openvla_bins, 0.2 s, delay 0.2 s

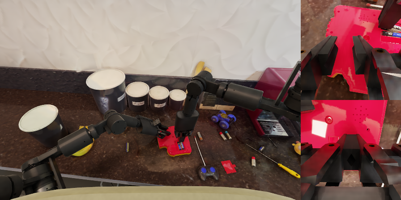R 161 204 749, 0 73 69, 99 -11 11, 0. L 88 171 788, 73 30 61, 32 64 -70, 22. Base. Camera 710, 0 -73 -68

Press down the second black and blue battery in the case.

129 130 127 128 128 128 0 128 128 128 128 128 128 69 128 128 128
